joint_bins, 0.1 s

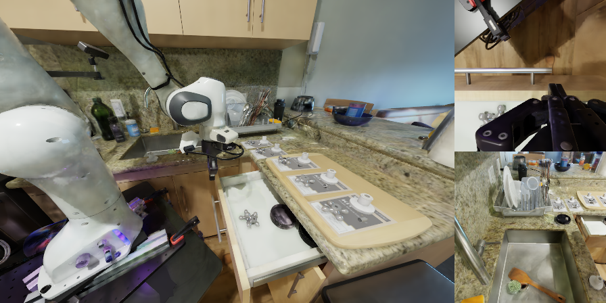R joints -8 -12 -11 -164 -3 148 20, 321 -100 195, -7 3 -100, 59 80 -2, 0. Camera 41 -440 534, 66 60 -46, 66 -75 -2

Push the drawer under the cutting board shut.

124 125 126 121 124 132 125 0
